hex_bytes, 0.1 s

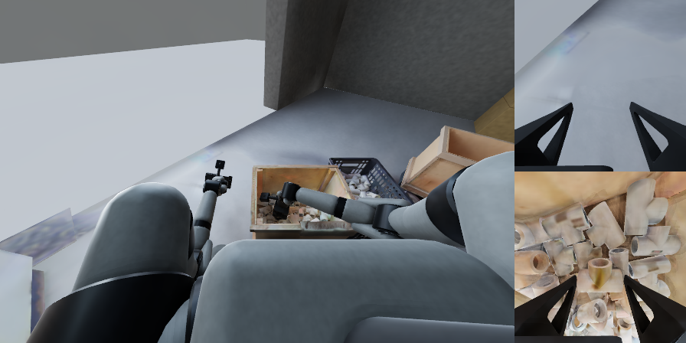R 107 676 358, -11 99 2, 28 2 96, 75. L -212 618 530, -11 65 75, 98 20 -3, 89. Base. Camera 740, 0 72 69, 100 0 0

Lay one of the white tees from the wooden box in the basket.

8077FD80080080080026E800800800800800800028800800800
